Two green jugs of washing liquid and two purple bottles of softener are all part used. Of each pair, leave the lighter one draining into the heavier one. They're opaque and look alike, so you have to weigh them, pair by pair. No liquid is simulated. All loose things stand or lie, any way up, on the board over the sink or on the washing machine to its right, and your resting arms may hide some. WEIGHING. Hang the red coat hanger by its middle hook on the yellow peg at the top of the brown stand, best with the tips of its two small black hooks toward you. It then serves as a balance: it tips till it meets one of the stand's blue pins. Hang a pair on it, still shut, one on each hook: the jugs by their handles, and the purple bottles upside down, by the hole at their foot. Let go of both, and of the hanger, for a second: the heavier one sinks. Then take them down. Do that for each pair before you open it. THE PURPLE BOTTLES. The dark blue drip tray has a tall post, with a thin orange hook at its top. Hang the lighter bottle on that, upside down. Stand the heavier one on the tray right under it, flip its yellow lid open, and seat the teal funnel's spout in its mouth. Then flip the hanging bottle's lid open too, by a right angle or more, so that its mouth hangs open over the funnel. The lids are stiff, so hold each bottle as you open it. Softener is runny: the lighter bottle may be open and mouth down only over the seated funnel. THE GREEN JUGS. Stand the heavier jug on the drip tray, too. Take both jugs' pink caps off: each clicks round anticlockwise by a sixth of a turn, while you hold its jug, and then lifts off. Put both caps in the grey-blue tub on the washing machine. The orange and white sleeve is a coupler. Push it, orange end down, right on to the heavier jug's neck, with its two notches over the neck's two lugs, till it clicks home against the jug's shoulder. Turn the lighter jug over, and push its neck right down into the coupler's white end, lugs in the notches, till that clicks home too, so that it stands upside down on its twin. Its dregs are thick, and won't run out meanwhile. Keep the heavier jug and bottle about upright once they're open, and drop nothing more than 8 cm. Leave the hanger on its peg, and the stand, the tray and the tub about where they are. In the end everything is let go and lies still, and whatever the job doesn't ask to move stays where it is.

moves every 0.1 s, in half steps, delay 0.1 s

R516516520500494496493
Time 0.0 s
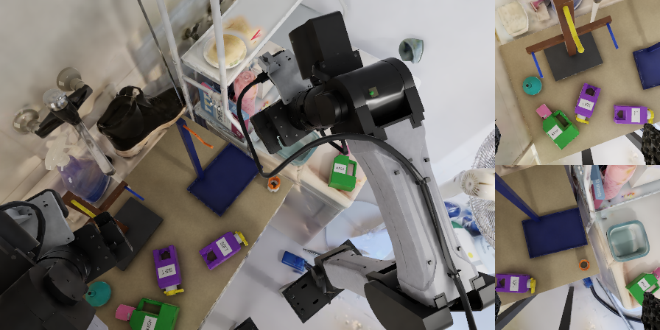C567 R518625319471587540581500559094 L441625262471588538583503556094

R531532540499486490493
R536542550498482487500
R535550553495480488493
R534552551496482491493
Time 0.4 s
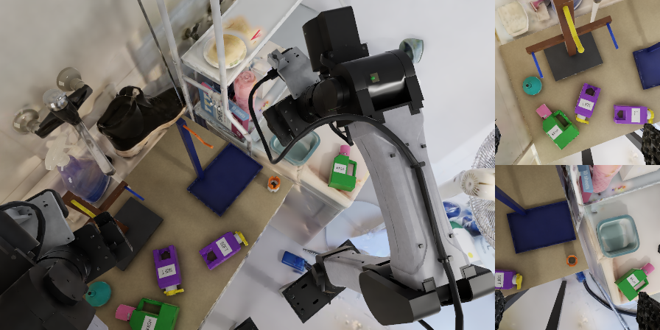C567 R525631325476590537579496561085 L441625262471588538583503556094

R538552551496484491500
R528540541497486494500
R530542541497488494493
R536544543497488494493
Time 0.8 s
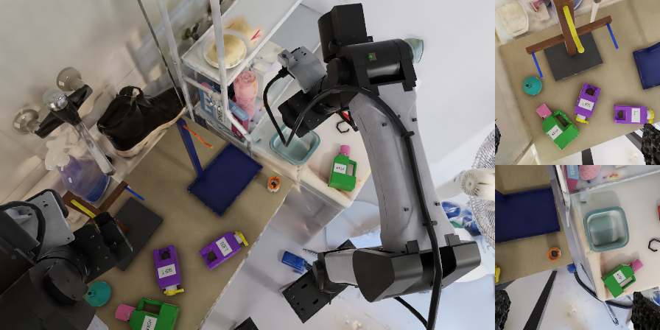C567 R532638332481592533577493564078 L441625262471588538583503556094

R546554546495490493500
R536546538494490494500
R534546537495488493492
R538548539497486494492
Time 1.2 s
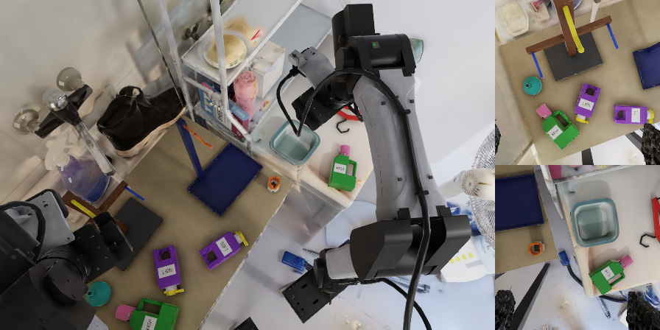C567 R539646338484594529575492566072 L441625262471588538583503556094

R549556543496488491500
R540548536495490493500
R540550536496488491493
R543550538497488489493
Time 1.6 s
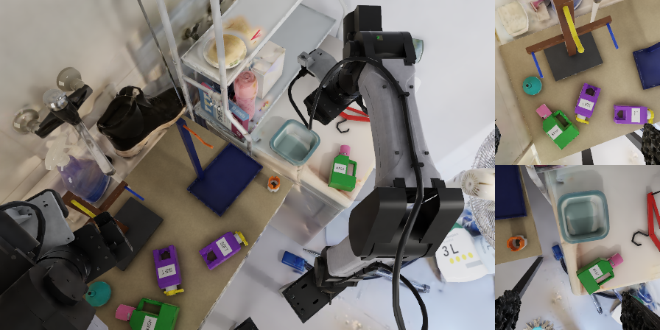C567 R546653344487595527572491569065 L441625262471588538583503556094

R555558542496488486500
R546552532495490488500
R548552533495488488493
R550554534495488488493
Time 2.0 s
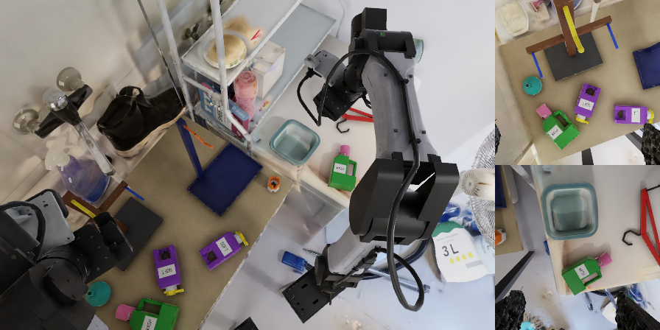C567 R553661350490596525569489572058 L441625262471588538583503556094

R557562541495488488500
R548548533497490489500
R549544536500488488493
R550542541502488488493
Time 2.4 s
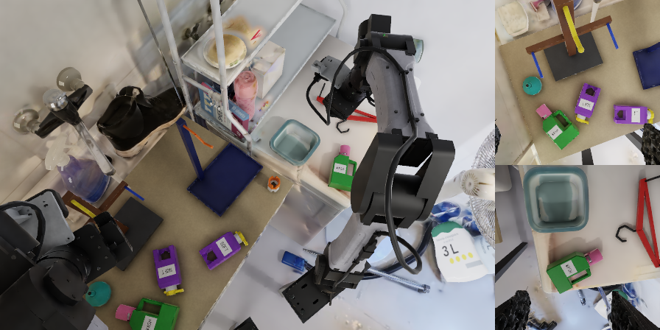C567 R560670355493597522565488575052 L441625262471588538583503556094

R559552546500486488500
R548542540500490488500
R552538542501488489494
R554536543504488489494
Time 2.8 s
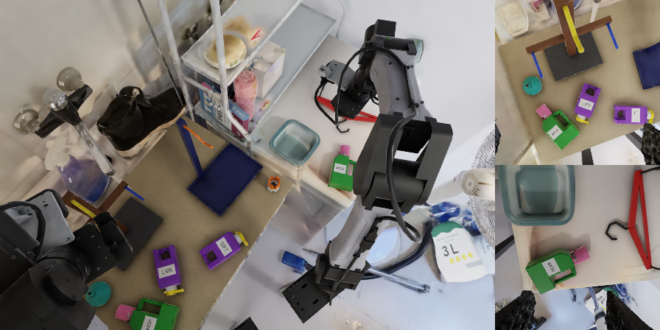C567 R566678360495598520562487578047 L441625262471588538583503556094

R563546548504488489500
R553540536501490489500
R553542536501488489500
R555540542504488489500
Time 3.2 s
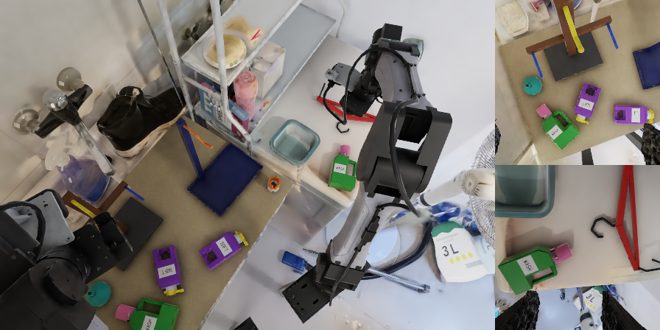C567 R574686365498598521557484581043 L441625262471588538583503556094

R563548546505488487500
R554542534502490488500
R555544533502490488500
R557544538504490489500
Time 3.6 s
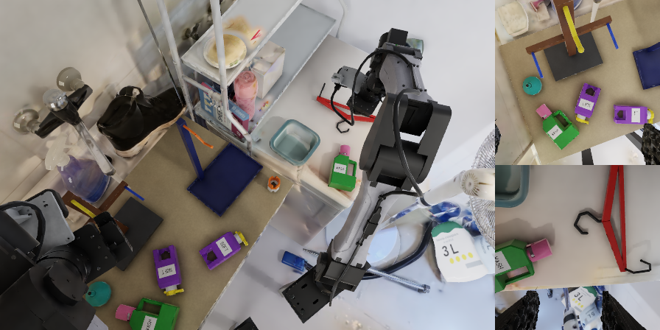C567 R581693370501598522553481583043 L441625262471588538583503556094

R565552543505490487500
R553544532503492490500
R553548529501492489500
R554548534504492489500
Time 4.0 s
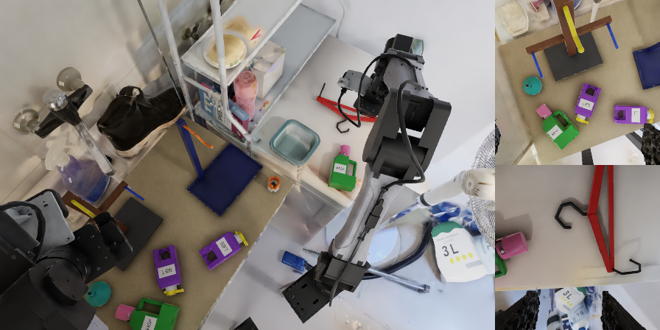C567 R590701375504597524549477584043 L441625262471588538583503556094

R563556544505490487500
R550546530503494490500
R551550528503494490500
R552552531503492490500
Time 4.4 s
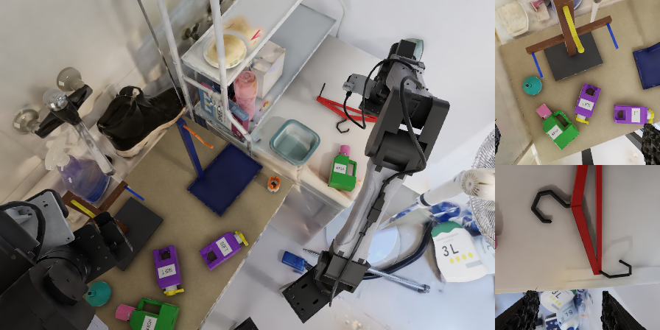C567 R597709379507596526545473585043 L441625262471588538583503556094

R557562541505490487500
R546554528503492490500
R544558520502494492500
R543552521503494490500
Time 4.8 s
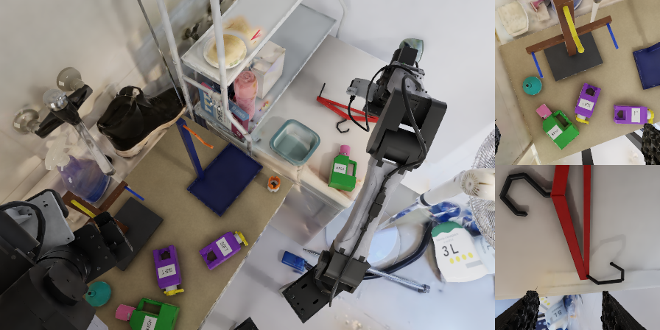C567 R603718383510595529541470586043 L441625262471588538583503556094

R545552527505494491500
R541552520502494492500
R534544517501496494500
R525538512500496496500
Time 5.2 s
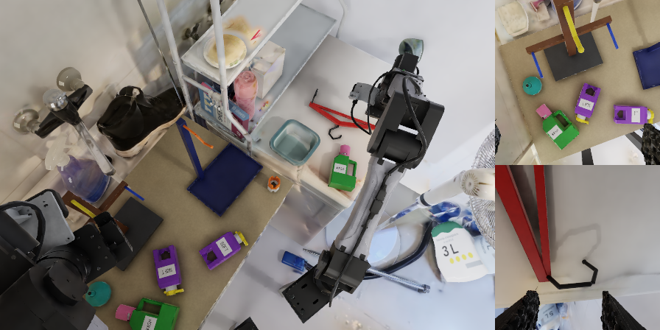C567 R608725387512594531538467586043 L441625262471588538583503556094

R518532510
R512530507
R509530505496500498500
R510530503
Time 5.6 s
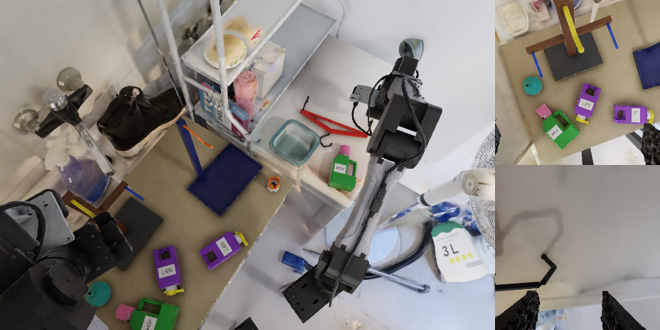C567 R609728388512594532536466587043 L441625262471588538583503556094

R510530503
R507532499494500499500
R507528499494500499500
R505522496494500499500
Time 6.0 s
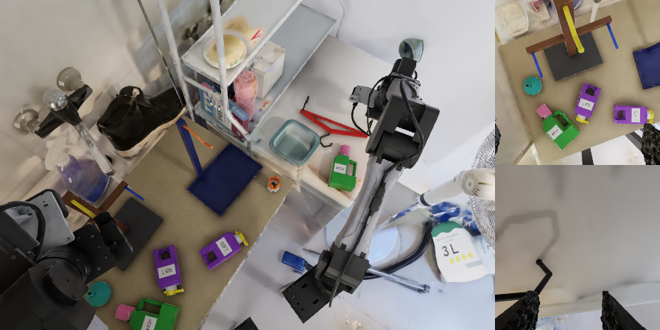C567 R610730390513594533536465586043 L441625262471588538583503556094

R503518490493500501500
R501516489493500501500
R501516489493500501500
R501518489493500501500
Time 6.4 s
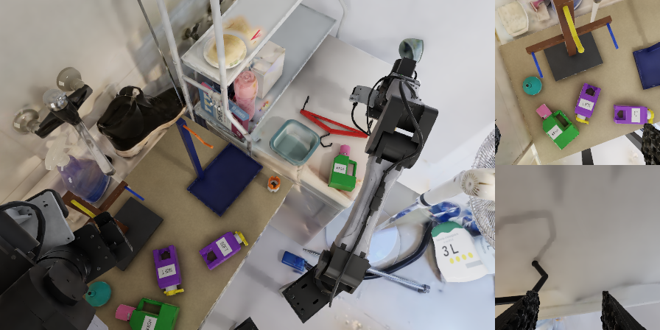C567 R610730391513594533536465586043 L441625262471588538583503556094

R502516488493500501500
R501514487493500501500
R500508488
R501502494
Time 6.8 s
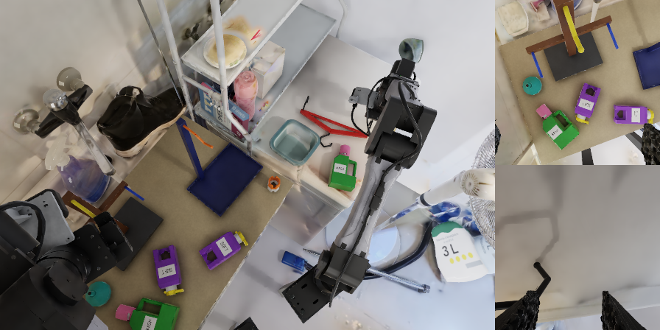C567 R611732390513594531536466587043 L441625262471588538583503556094

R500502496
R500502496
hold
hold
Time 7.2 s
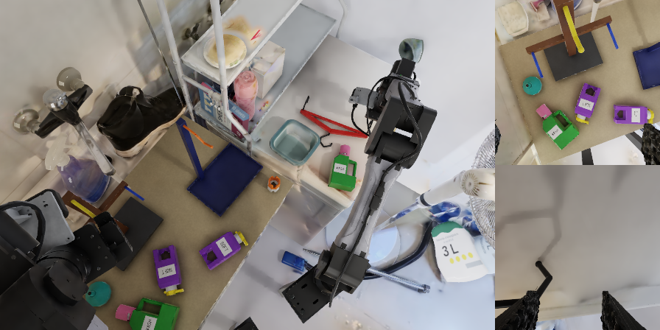C567 R611732389513594530536467587043 L441625262471588538583503556094

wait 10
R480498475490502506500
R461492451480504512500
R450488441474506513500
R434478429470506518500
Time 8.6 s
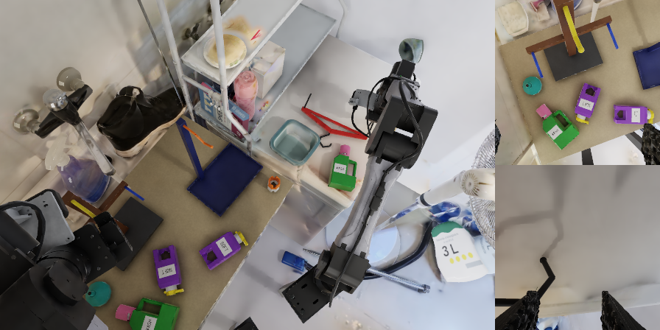C567 R610734385512596524537473589043 L441625262471588538583503556094

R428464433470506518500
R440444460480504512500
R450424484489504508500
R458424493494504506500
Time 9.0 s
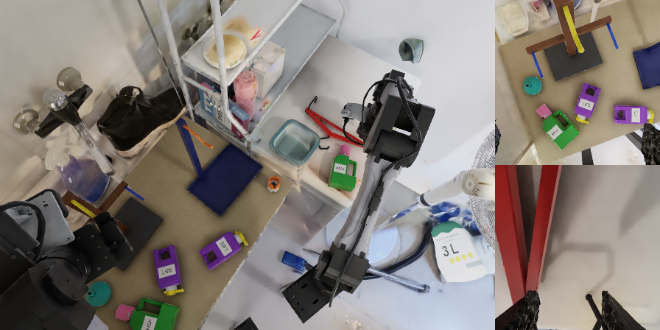C567 R600737373504600506540493591043 L441625262471588538583503556094

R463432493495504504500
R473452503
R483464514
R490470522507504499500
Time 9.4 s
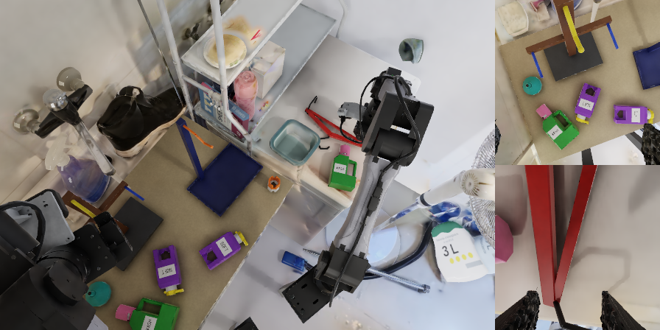C567 R597734370502600502540498591043 L441625262471588538583503556094

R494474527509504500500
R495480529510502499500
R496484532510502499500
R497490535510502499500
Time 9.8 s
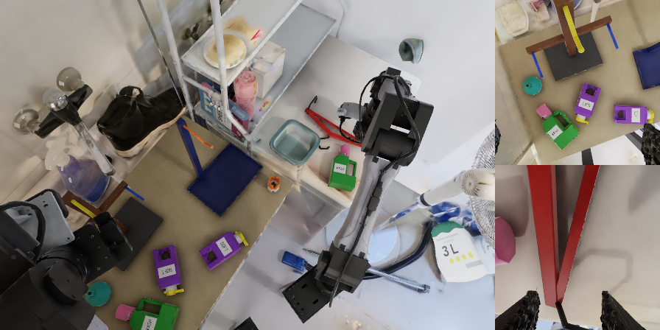C567 R597734371502600502541497591043 L441625262471588538583503556094

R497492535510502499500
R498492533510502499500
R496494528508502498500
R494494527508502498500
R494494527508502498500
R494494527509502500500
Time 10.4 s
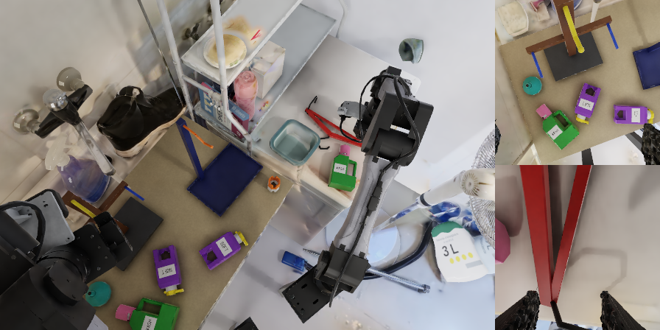C567 R597734371502600503541496591043 L441625262471588538583503556094

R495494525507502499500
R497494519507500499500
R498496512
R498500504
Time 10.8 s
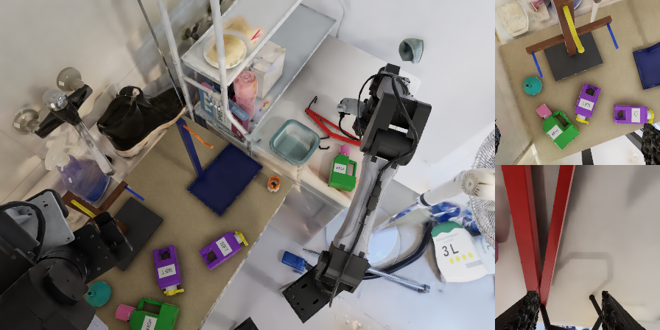C567 R597733375504600506542493591043 L441625262471588538583503556094

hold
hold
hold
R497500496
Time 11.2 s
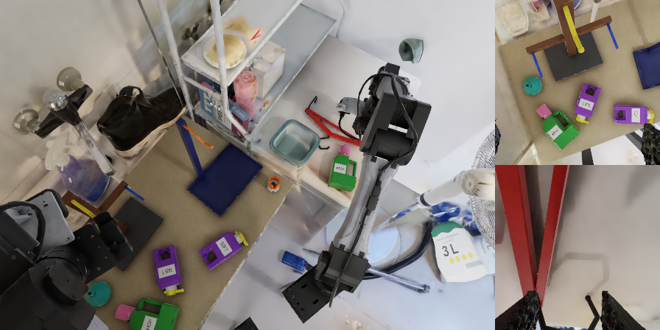C567 R597733375504600507542492591043 L441625262471588538583503556094

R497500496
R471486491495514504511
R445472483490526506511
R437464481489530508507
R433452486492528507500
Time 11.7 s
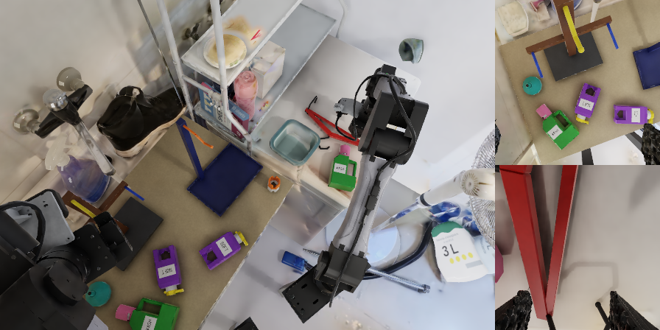C567 R592735374502600503549496587053 L441625262471588538583503556094

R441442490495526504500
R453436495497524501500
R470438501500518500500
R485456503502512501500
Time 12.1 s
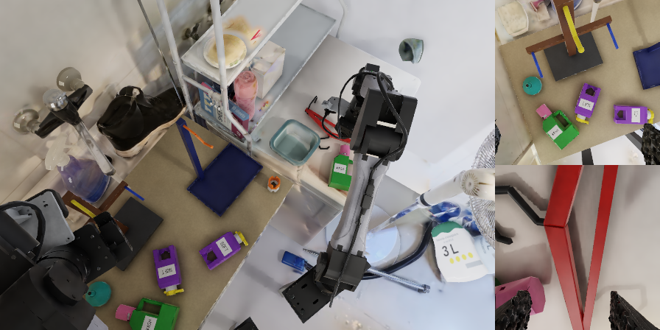C567 R584734373501600500556499583053 L441625262471588538583503556094

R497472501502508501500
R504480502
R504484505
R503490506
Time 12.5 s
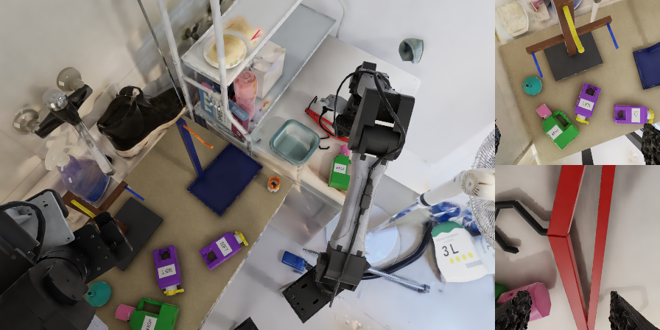C567 R583733373501600500559499581053 L441625262471588538583503556094

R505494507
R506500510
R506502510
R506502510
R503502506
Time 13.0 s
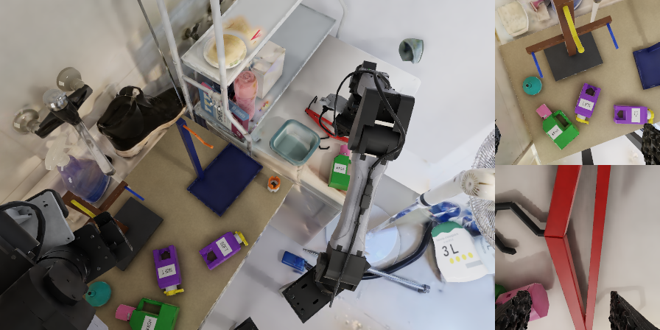C567 R583733374501600501559498581053 L441625262471588538583503556094

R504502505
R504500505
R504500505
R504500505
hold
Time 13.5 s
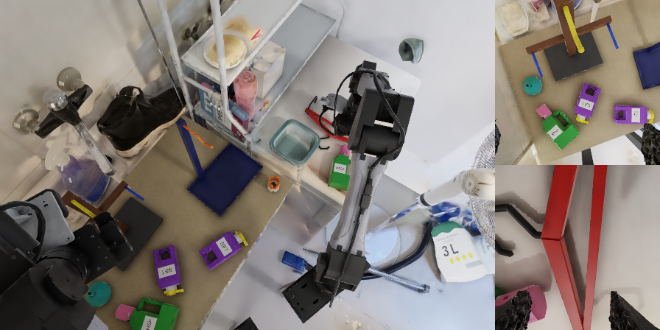C567 R583733374501600502559498580053 L441625262471588538583503556094

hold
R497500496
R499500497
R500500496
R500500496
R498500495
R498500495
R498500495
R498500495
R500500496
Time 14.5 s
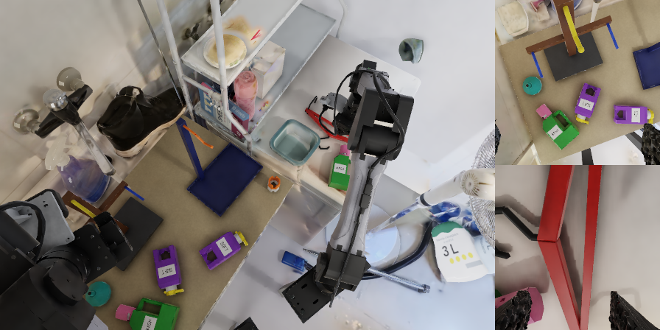C567 R583733375501600502559498580053 L441625262471588538583503556094

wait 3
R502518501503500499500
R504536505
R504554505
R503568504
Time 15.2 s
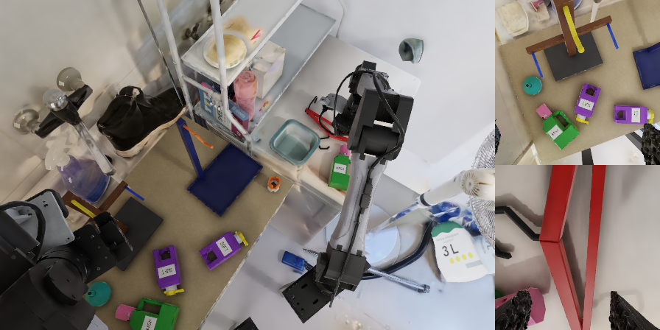C567 R583736374501600500559499580053 L441625262471588538583503556094

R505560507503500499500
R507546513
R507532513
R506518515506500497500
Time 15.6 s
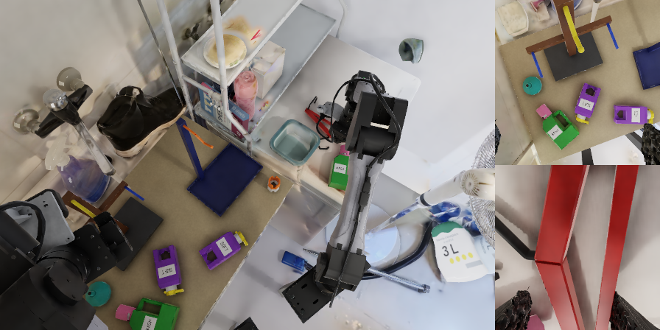C567 R582745372500600497559502580053 L441625262471588538583503556094

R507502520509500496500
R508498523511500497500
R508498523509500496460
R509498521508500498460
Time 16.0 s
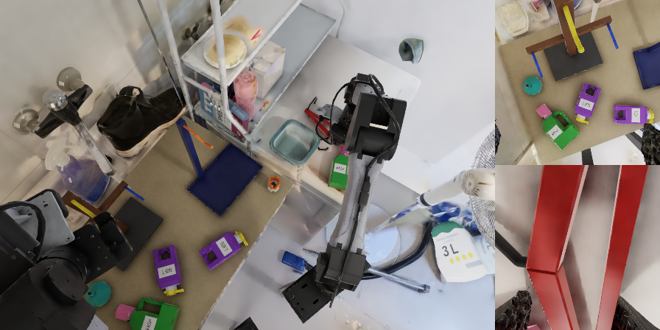C567 R582745372500600498559501580041 L441625262471588538583503556094

R506498517506500497460
R507498516506500497460
R506498515505500498460
R505498507
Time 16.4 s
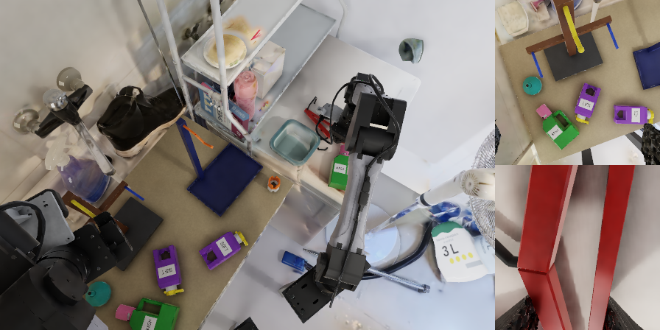C567 R582745373500600499559501580041 L441625262471588538583503556094

R503498499500500500490
R500466496
R501434494
R501402498
R503370499501500498490
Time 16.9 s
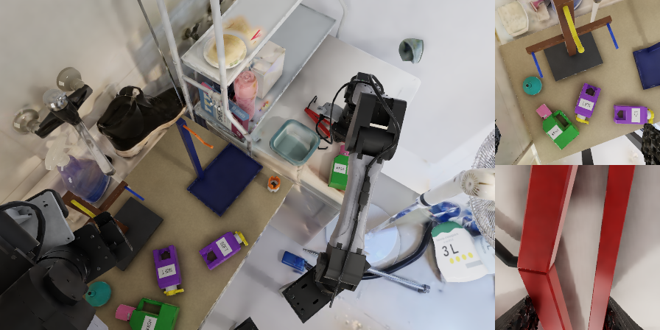C567 R582744373500600499559500580041 L441625262471588538583503556094

R504344502
R504334502
R501372494
R499414486
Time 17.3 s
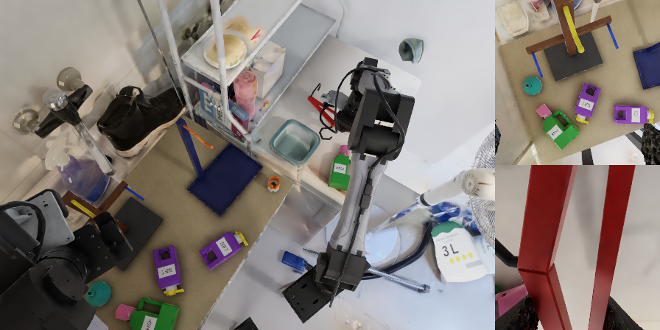C567 R583727377501600504559496580041 L441625262471588538583503556094

R497446476493500501490
R497458476493500501490
R499458481
R500460484
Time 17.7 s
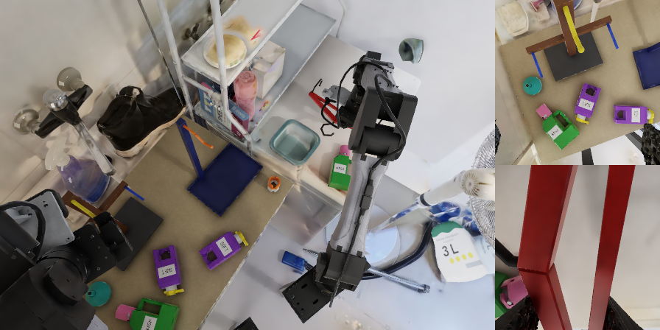C567 R583724376501600502559498580041 L441625262471588538583503556094

R501470487
R501486489
R501504489
R500512491
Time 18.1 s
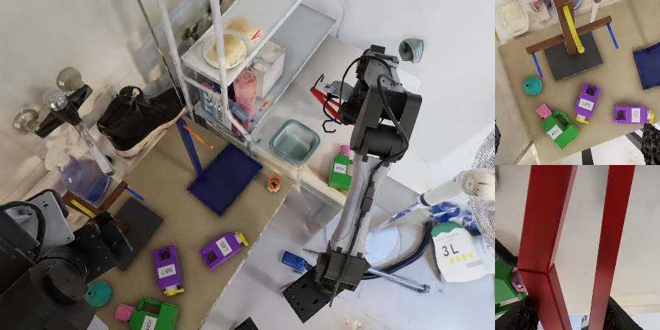C567 R583719375501600502560498580041 L441625262471588538583503556094

R500512496
R501510498
R500508500
R500508500
R500508500
R500508500
R500508500
R500508500
R500508500
R500506500
R500506500
R500506500
R502506501
R501506503
R501506503
R483500477493494505490 L516520509503496490493
R464496453485490510490 L532540517508494482493
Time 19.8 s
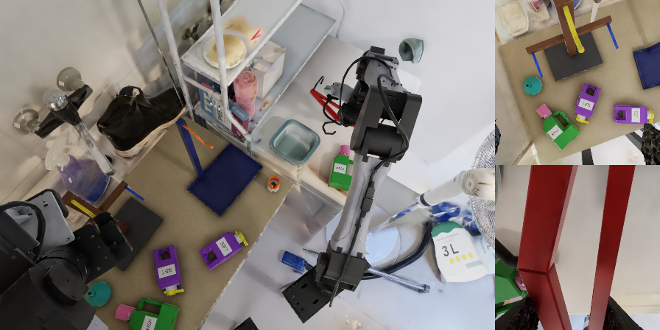C567 R583720374500600501560499580041 L441625262471588538583503556093

R446490432478486515490 L545554527512490475495
R454474447484486512490 L538534526516492479500
R446452449487484516490 L542524532521490479492
R435436448489482517490 L546528537524488477493
